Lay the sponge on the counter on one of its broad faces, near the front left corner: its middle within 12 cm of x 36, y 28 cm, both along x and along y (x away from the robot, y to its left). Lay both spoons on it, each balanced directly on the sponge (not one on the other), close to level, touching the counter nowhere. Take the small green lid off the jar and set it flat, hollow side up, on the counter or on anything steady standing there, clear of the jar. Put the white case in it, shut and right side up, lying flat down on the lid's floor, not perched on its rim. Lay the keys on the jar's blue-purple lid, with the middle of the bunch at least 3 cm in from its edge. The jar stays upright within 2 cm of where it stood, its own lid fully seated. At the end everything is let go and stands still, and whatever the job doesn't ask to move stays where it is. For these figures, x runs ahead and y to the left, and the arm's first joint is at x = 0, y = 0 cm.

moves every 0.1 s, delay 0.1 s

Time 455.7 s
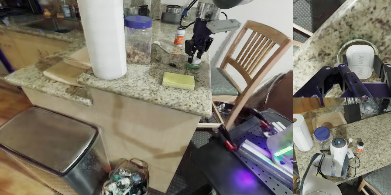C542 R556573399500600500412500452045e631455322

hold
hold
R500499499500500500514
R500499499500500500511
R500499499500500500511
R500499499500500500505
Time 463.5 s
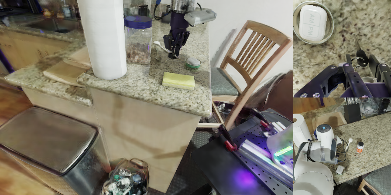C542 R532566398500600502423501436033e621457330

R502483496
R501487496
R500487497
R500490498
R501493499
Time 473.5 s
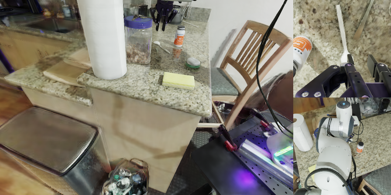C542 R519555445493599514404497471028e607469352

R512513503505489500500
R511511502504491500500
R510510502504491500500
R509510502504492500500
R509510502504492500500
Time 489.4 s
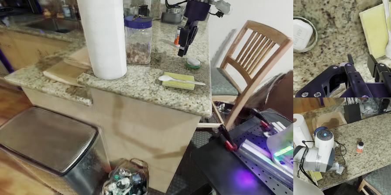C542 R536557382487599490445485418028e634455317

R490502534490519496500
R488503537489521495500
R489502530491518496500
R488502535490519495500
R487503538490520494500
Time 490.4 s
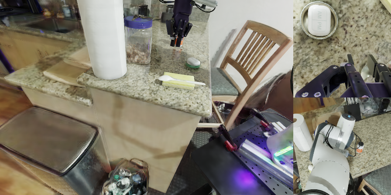C542 R533559408493596474415481451028e617461340

R481503539491520492500
R482501532493517493500
R479502536492518492500
R476503538492519491500
R477502532493516493500
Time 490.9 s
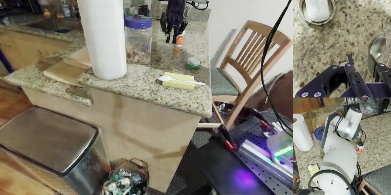C542 R530560420496594467405486471028e609470353

R474503531493515493500
R474503527494514493500
R473501525494514494500
R474500522495513495500
R478500517496510497500
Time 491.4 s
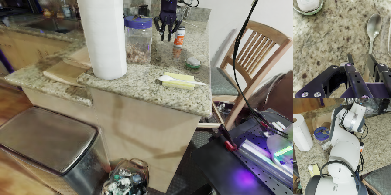C542 R525562429499592461401493485028e601481364

R479499513497509498500
R480498510497508498500
R480497508497508498500
R481497507497507499500
R480498507497507499500
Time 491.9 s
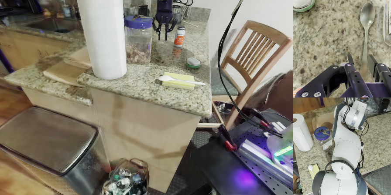C542 R522563434502591458400499494028e596493371

R480499507497507499500
R482498506498506500500
R484499504499505501500
R486498502499504502500
R488496499499504502500
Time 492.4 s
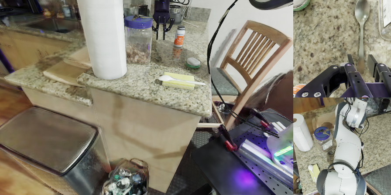C542 R519563437503590457400502498028e593502376

R488495498499504502500
R489495497499503502500
R491496497
R494499498
R497501498
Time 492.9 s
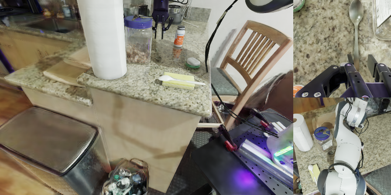C542 R517562437500590456400500501028e592504376

R498501499
hold
hold
hold
hold
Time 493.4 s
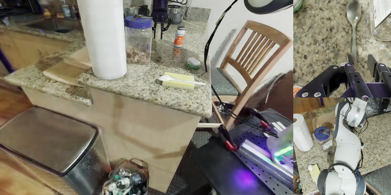C542 R516562437499590456400500501028e592505376

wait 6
R501514495
R501527491
R500535488
R502535485
R504527485
R506519486
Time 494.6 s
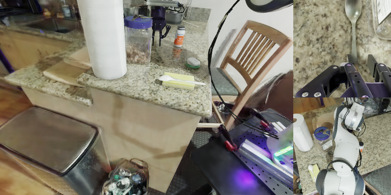C542 R515572435500589455400502502028e591503375

R507510489
R506505491
R506502493
R505501494
R504501495
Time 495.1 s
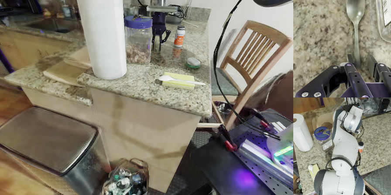C542 R515576432501589455400502503028e592500374

R503501496
R503501497501499502472
R502501497501499502472
R503502495500499501474
R505505493499499500484
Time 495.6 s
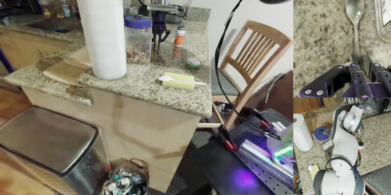C542 R515574433499590457400500503011e593498373

R505509493499499499494
R505510494
R503508496
R502507497
R501507499
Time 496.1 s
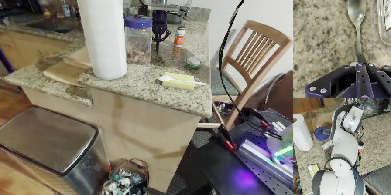C542 R516574431499590457400500502000e594495371

R500507500
R500507501
R500507501
R500497501
R500488501
R500475501
R500462501
R500464501
R500470501
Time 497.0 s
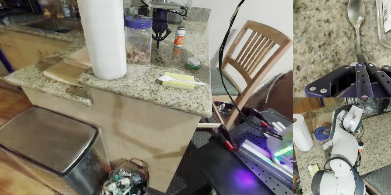C542 R517571431499590457400500501000e594494371

R500481501
R500488501
R500490501
R500490501
R498490503
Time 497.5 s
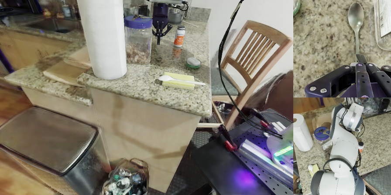C542 R517567431499590457400499500000e594493370

R496491505
R495494507
R495496506
R497497505
R498498503
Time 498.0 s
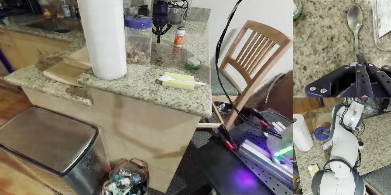C542 R517565431500590456400501502000e594494371

hold
hold
hold
hold
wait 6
R502509494501498504522
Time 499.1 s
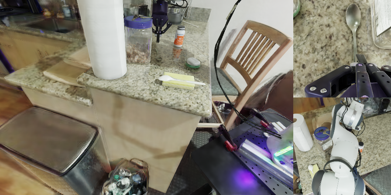C542 R516565432500590456400501502000e593495372

R502516490501497507522
R502520487502496510519
R503519486502496509510
R504514485502497508500
R503510486501498507500
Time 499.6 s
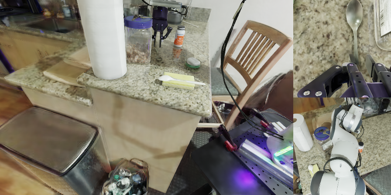C542 R516571430497590457400496499022e595491370

R502507488501498507500
R501507490501498506500
R501507492501499505500
R500508492500499505500
R500507494500499505500
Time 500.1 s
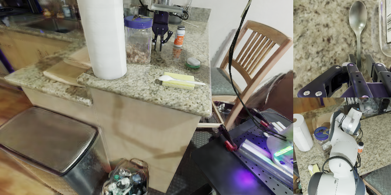C542 R516574427496590458400494498022e597488368

R499505495501499505500
R499503496501500505500
R499500497501500505500
R499499497501500504500
R499499498501499504500
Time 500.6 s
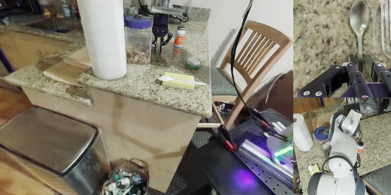C542 R516576426495590457400494498022e597487367

R499499498501499504500
R500500497500499504500
R502501497
R503501499
R503501500
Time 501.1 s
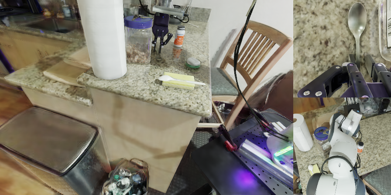C542 R516576425492590458401490497022e598485366

R501501501
hold
hold
R498501501
R498501501500500499478
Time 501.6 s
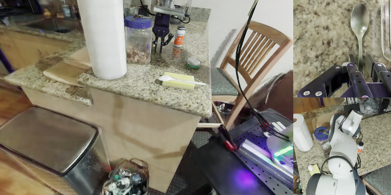C542 R517576425492590458401489497022e598484366

R498501501500500499478
R498501501500500499481
R498501501500500499491
R498501501500500499493
R498500501500500499493
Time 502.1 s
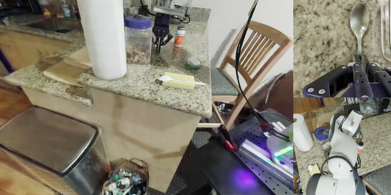C542 R516576425492590458401489497007e598485366

R499500501500500499493
R499500502
R499500502
hold
hold
R502491500
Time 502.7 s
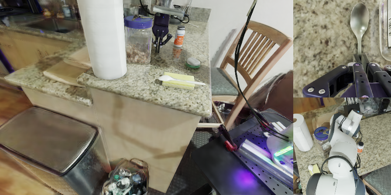C542 R516576425491590458401489497007e598485366

R502482500
R502469500
R502460499
R503467499
R504477498
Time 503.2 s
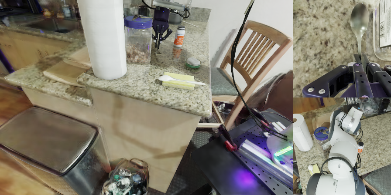C542 R515569426492590457401489497007e598485366

R505488498
R505495497
R506497497
R505497497
R504497498
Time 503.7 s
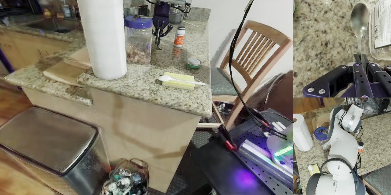C542 R515565426492590457401490497007e598485366

R504497498
R503498498
R503499498
R502501498
R501501498
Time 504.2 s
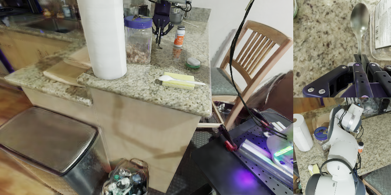C542 R516564426493590458401490497007e598484365

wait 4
R499501502
R499501501
R499501501
R498501501
R498500501
R512496503503493501493
R527491504506485502493
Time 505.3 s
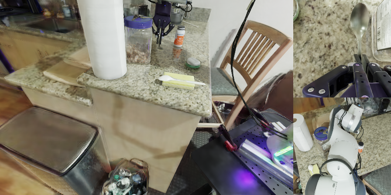C542 R517564425493590458400491497007e599483365

R526491504505485502493
R531487494505482502493
R533485485506478501493
R530485471506474501493
R525484460506472500493
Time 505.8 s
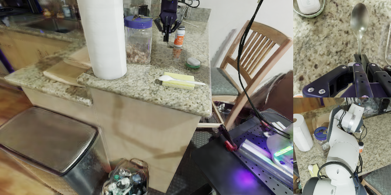C542 R526561425500593463403491477007e603477361

R517489467505479501493
R512492463505478500493
R510495461505476500493
R507498470503481500493
R505499467503480499493
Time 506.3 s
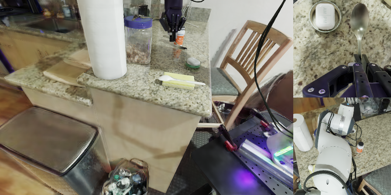C542 R531556411510595469413494451007e608468350

R504499464503477499493
R503500473503481499493
R501500469502479499493
R500500466502477499493
R500501475501481499493
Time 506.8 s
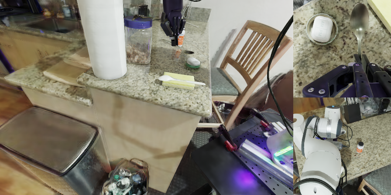C542 R532556398519595475426497432007e610464343

R498502470501480499493
R496503467501477498493
R497503476501481499493
R495504471500480498493
R495504468499477497493
